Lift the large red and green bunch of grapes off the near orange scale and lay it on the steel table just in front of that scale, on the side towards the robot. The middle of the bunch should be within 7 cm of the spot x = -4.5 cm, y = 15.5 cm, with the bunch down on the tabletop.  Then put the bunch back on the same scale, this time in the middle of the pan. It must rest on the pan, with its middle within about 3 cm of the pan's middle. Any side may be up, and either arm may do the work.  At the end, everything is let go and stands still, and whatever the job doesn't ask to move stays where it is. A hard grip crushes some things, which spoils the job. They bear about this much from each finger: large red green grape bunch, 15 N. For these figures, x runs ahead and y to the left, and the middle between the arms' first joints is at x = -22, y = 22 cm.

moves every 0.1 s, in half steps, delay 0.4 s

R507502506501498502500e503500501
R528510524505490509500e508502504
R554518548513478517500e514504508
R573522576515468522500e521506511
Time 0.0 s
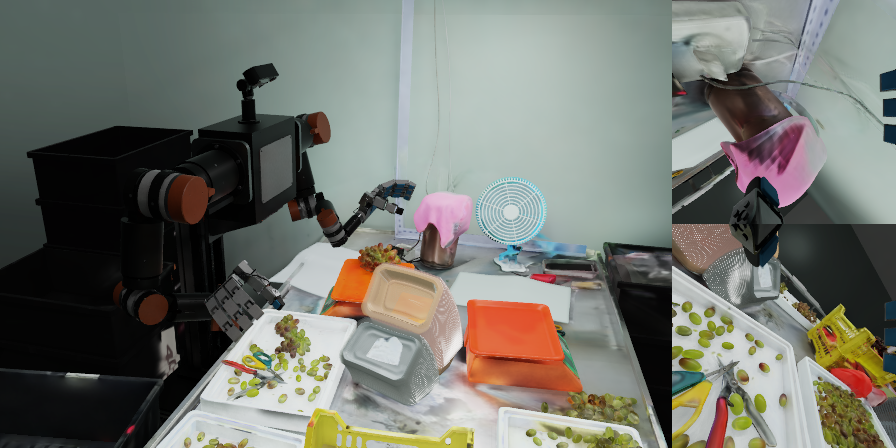C520 R458679588575560473533502594141e376684609 L565681803586539467535502594144e482686832

R585520605513458525500e529506515
R590514633512450527500e532506518
R581504658508444527500e535506521
R569490675502436523500e537506520
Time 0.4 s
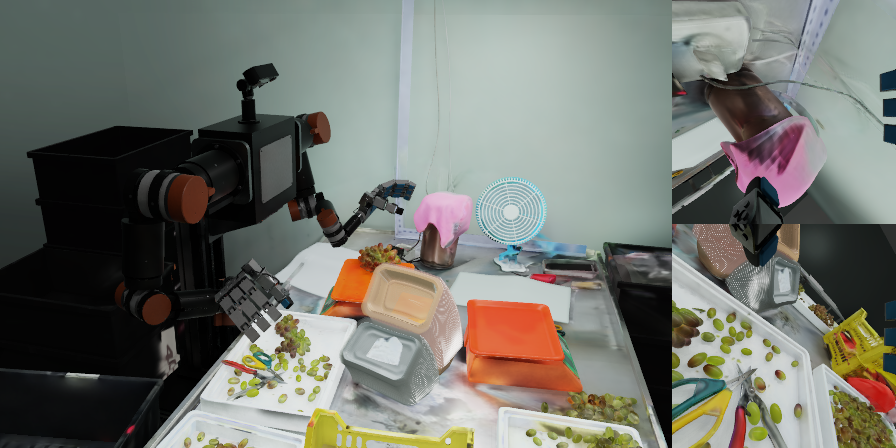C520 R466682596571569485522499598142e379685610 L565681803586539467535502594144e482686832

R552478683496434518500e537504518
R532468684494434513500e535504521
R511458675492438507500e533502520
R495456653488444502500e530500519
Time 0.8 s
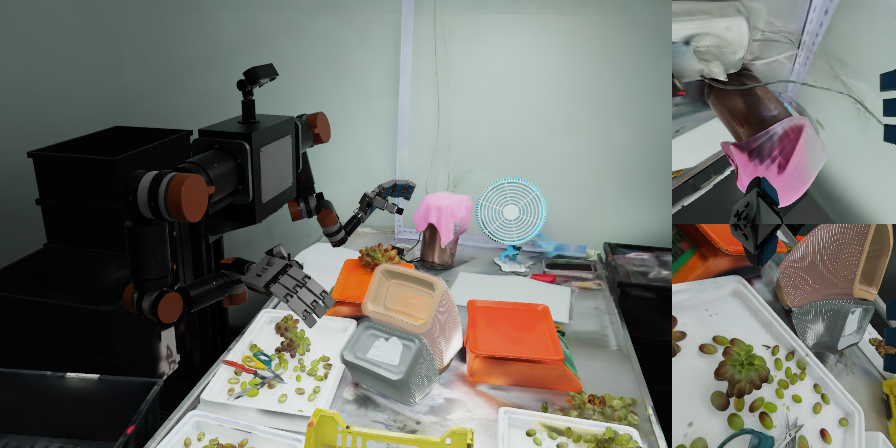C520 R484684627554583515483493598142e386686614 L565681803586539467535502594144e482686832

R487458626489452500500e524500514
R484466591492466496500e517500511
R489478551497480497500e509500507
R496492518497492499500e503500503
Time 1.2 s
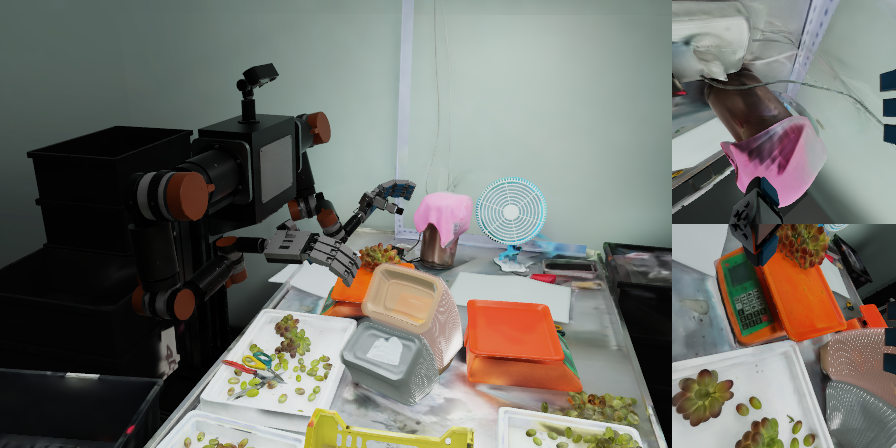C520 R489678665534589531440496580142e393687618 L565681803586539467535502594144e482686832

R499498503
hold
hold
hold
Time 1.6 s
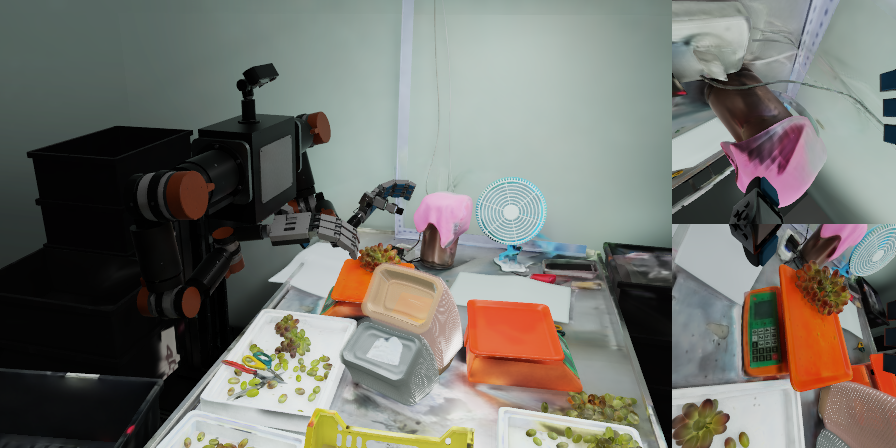C520 R487672681529590533424500565142e396687619 L565681803586539467535502594144e482686832

R502496506e503500503
R511488517502494493500e516500496
R521480535503486484500e531498486
R531474548499480479500e546496481
R533470560498474477500e560492478
R534470570497468475500e571486472
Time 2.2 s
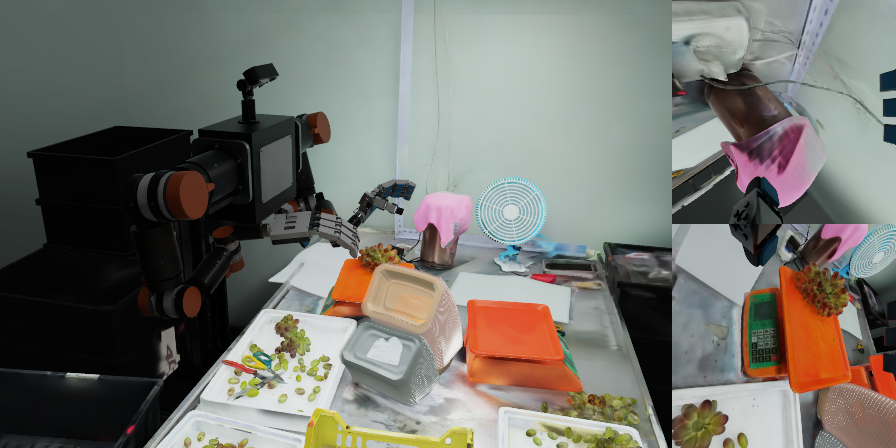C520 R487671682529589534423501564142e397687619 L565681803586539467535502594144e482686832

R534476575493462475500e579480467
R533488573490460478500e587470464
R536500568487460481500e591462464
R538512558483460487500e591454464
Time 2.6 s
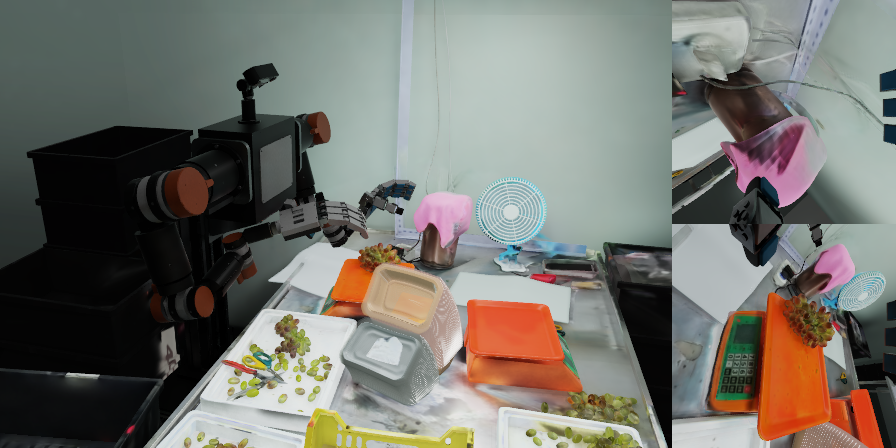C520 R493665694536584541414513549142e408685615 L565681803586539467535502594144e482686832

R543524542480462492500e587444464
R549532524478468498500e583438465
R558536506475474503500e578432469
R564532489475478507500e573426471
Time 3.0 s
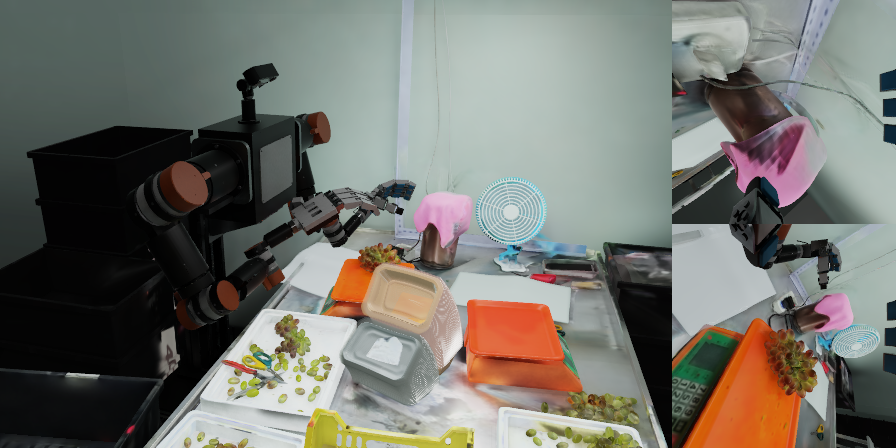C520 R500664711534582546406528519142e426678608 L565681803586539467535502594144e482686832

R571526472476486509500e562426473
R573516460478494510500e554428478
R571508457480498509500e544432482
R564500455484500510500e535440485
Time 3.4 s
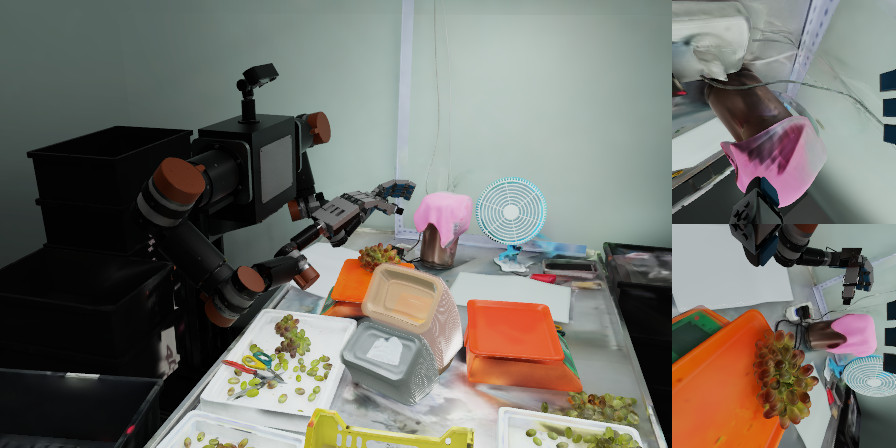C520 R511671715522589540404528491142e443665601 L565681803586539467535502594144e482686832

R555494458488502509500e526450488
R541494468491504505500e519462493
R525496480494502502500e509478497
R508498493e504492499
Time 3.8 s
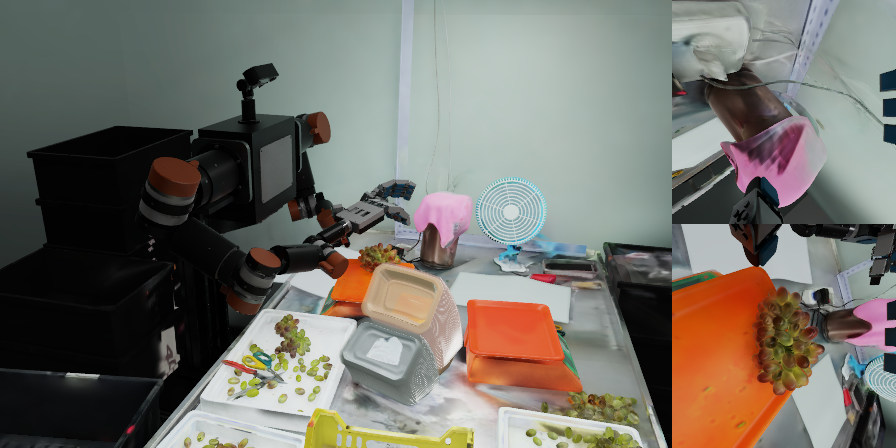C520 R525675708512596527403517483142e454651597 L565681803586539467535502594144e482686832

hold
hold
hold
hold
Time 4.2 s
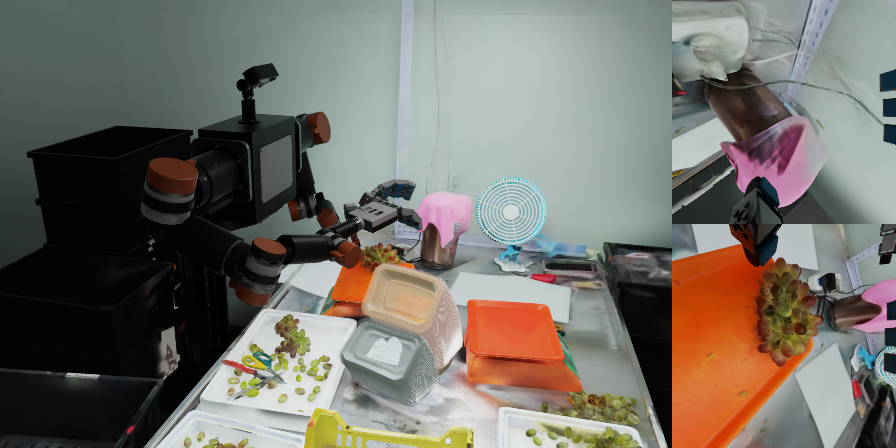C520 R532674702509597521402512483142e457644595 L565681803586539467535502594144e482686832

R504524500498502501500e501504508
R513576500494502500500e507506525
R511610500491498499500e509508537
R504588499490496497500e507506530
R499538498e503504514
R500508500
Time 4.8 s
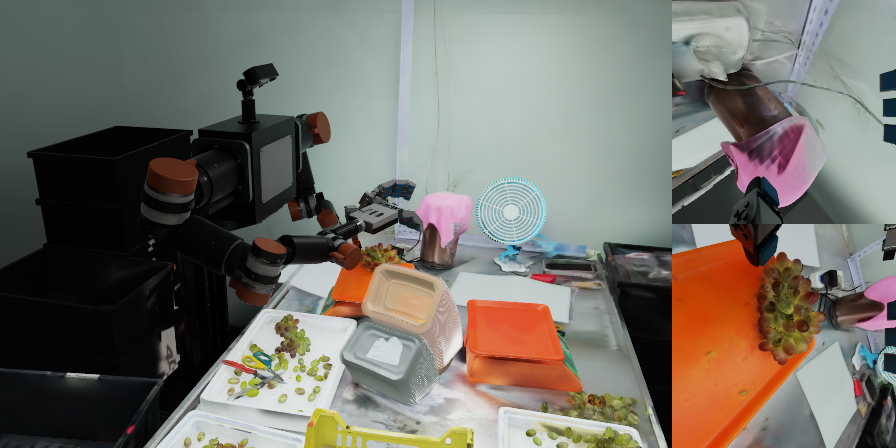C520 R533678702509598520402512484142e457644596 L565681803586539467535502594144e482686832

hold
hold
hold
R502508499502500499494
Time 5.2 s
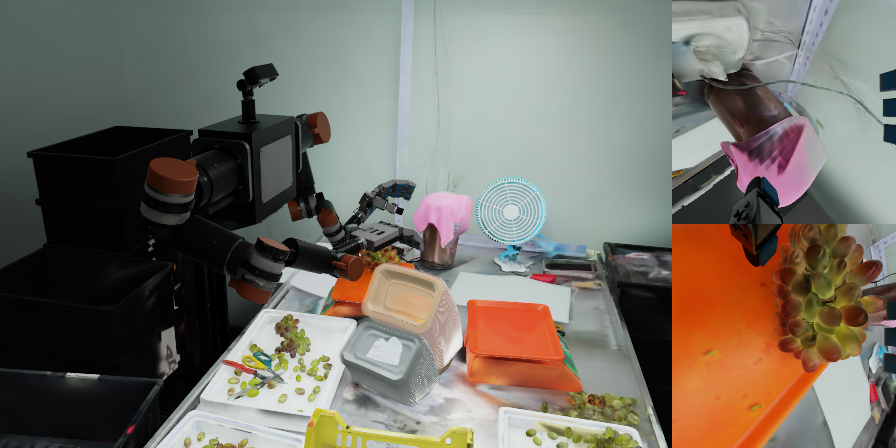C520 R534692702509598516402512482142e459645601 L565681803586539467535502594144e482686832

R504518500502502499494
R504522500
R501522502
R500518500500500500494e488524507
R500512500500500500494e487524505
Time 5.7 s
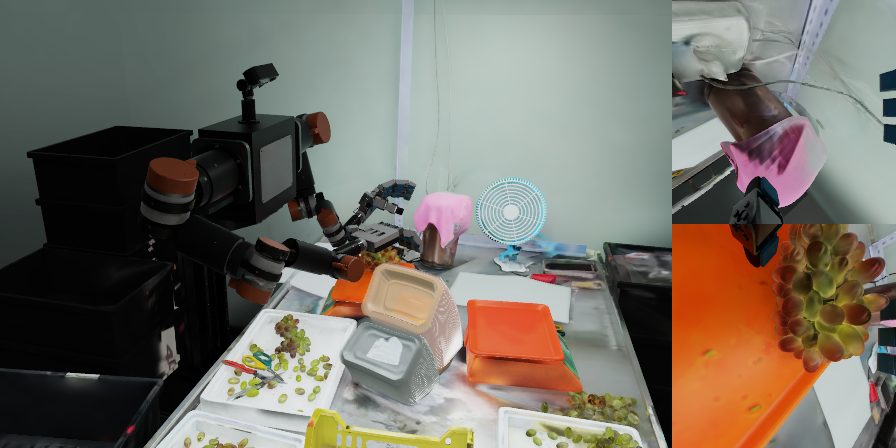C520 R535693702510598517402513482134e458646602 L565681803586539467535502594144e482686832

R505504502500502500487
R506502504500500500487
R506502504500500500487
R506500504500500500487
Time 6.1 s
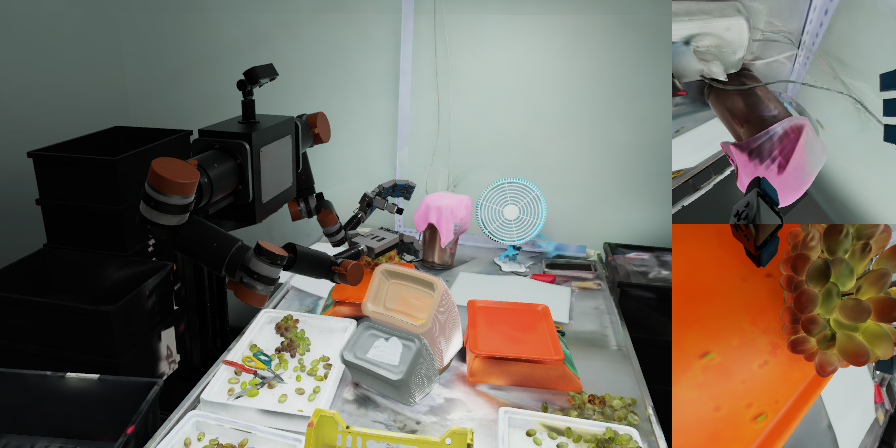C520 R535697702510598516402513482133e457649604 L565681803586539467535502594144e482686832

R503500501500500500487
R500500500498500501487e496508500
R500500500500500500487
R501498502502500499487
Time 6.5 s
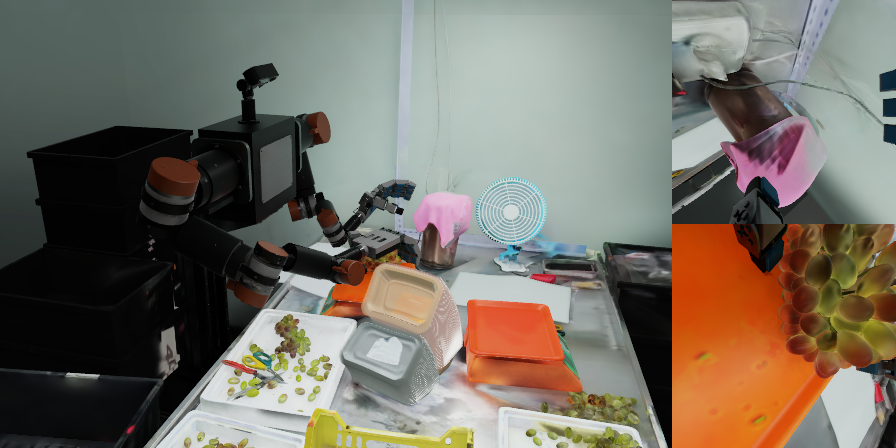C520 R536698703510598517402513483103e457650605 L565681803586539467535502594144e482686832

R500500500500500500487
R500500500500500500487
R500500500500500500495
hold
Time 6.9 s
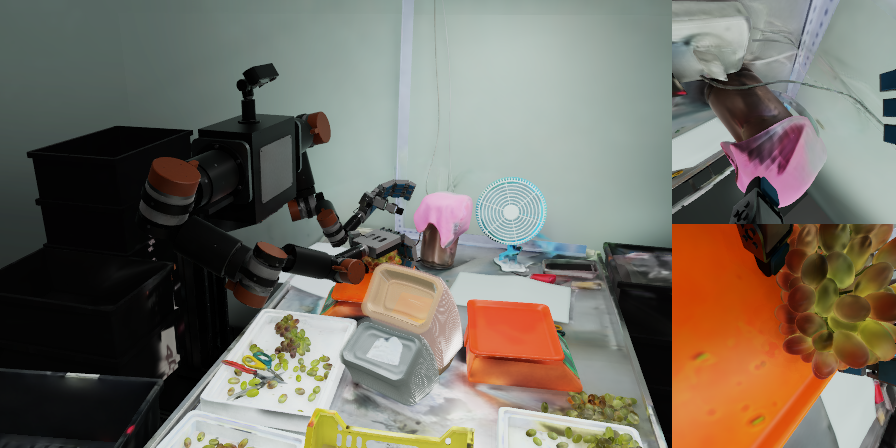C520 R536698703510598517402513483077e456651606 L565681803586539467535502594144e482686832

hold
hold
hold
R500488500
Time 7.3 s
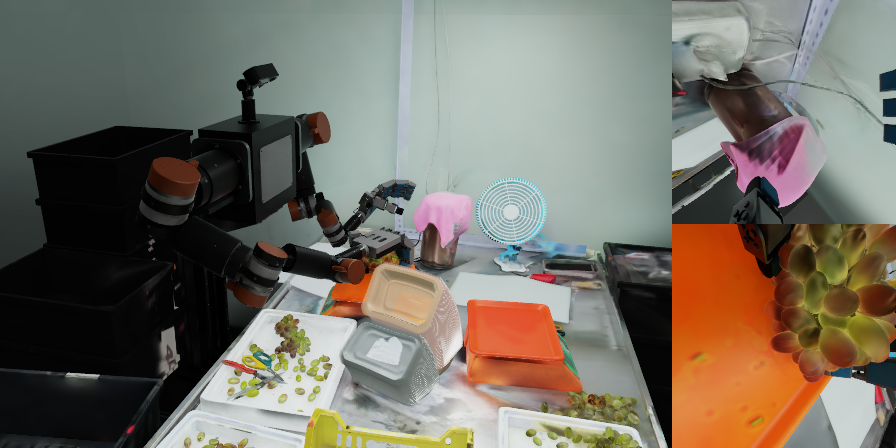C520 R536697703510598517402513483059e457650606 L565681803586539467535502594144e482686832

R500476500
R500470500
R500480500
R500480500
R500474500
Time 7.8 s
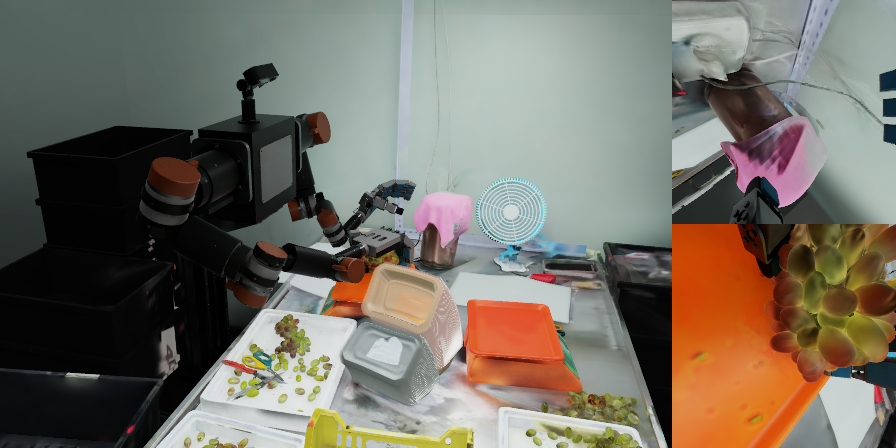C520 R536696703510598516402513483059e457650605 L565681803586539467535502594144e482686832

R502470499e495504491
R502470499e493508494
R501468502
R499470503
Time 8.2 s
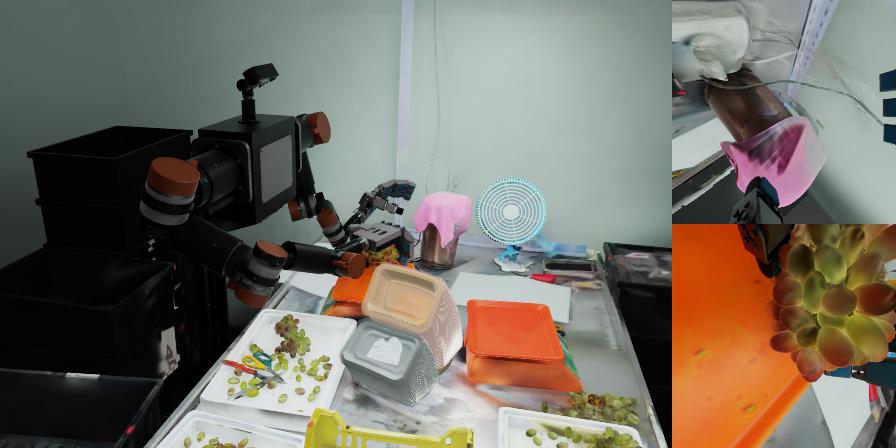C520 R536691703510598516402513483059e457649603 L565681803586539467535502594144e482686832

R500482500
R500494500
hold
hold
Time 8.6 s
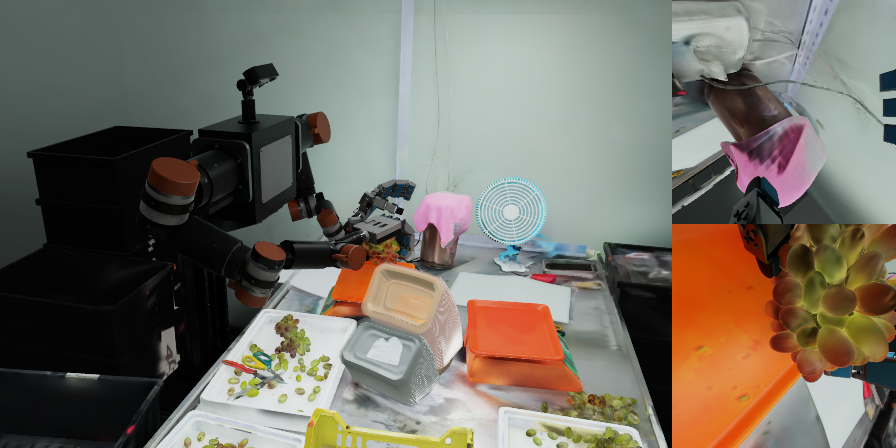C520 R536685703510598516402512483058e456649602 L565681803586539467535502594144e482686832

R497500503e498502501
R486500509501498497500e496508500
R473500519504496494500e491516499
R458500526506494493500e485522499
R448498532508494493500e480530499
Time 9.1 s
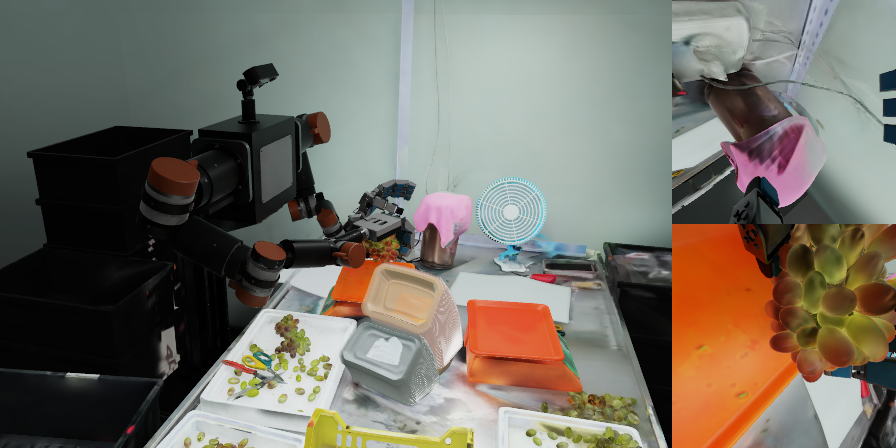C520 R536684703510598516402513483059e456649601 L565681803586539467535502594144e482686832

R440494535511494490500e474534499
R434490535513496489500e470540500
R431486532514500491500e466542500
R429480528516504492500e460544502
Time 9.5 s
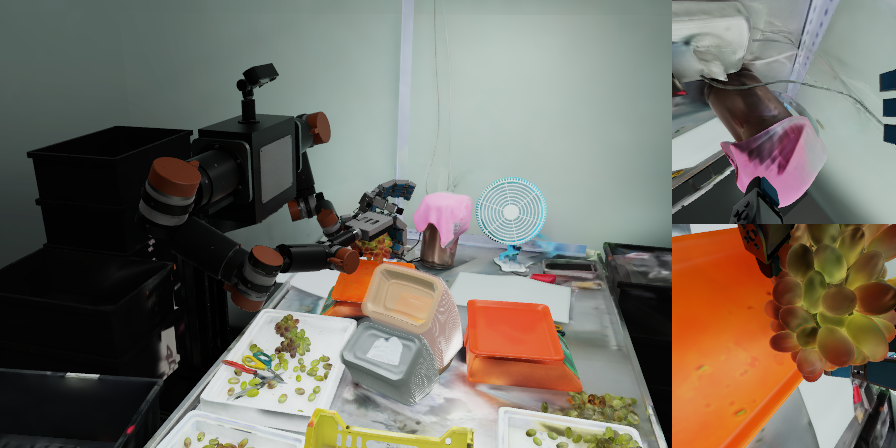C520 R529684707514597519404518480058e454653601 L565681803586539467535502594144e482686832

R430476519518506491500e456546501
R435476509517510494500e451546501
R439476497516516496500e448544502
R444478487515520501500e446542503
